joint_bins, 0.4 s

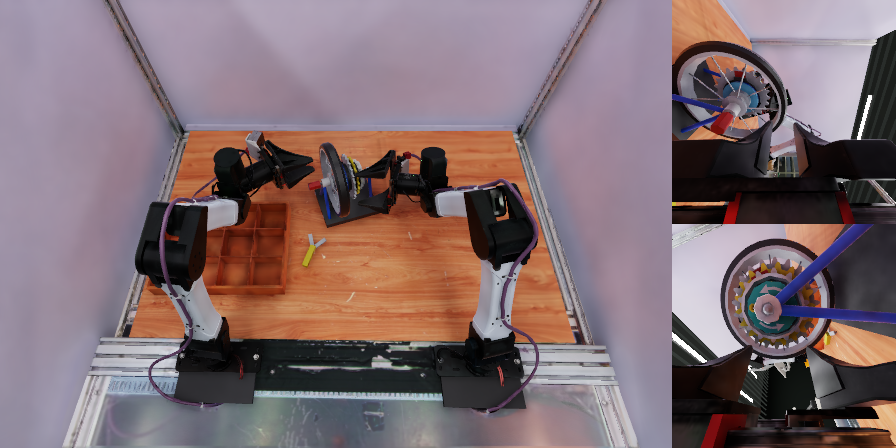R joints 14 118 64 35 -61 87, 403 -34 141, 24 96 -16, -29 -9 -95, 87. L joints -6 104 52 51 51 -89, 416 103 220, 55 -84 0, 0 0 100, 36. Camera -181 8 936, 51 3 -86, 2 -100 -2

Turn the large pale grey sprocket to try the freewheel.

128 128 128 127 129 128 138 128 128 128 128 128 128 104
